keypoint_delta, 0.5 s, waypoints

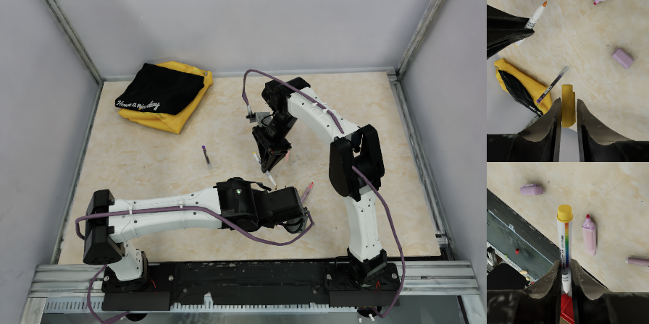R 27 831 446, -45 84 -30, 76 54 37, 9. L -15 758 321, 17 83 52, -26 55 -79, 12. Camera 962, -4 87 49, 100 4 0

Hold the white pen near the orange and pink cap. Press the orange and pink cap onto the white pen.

R501508495479479496467471471 L501487498459473544460485520
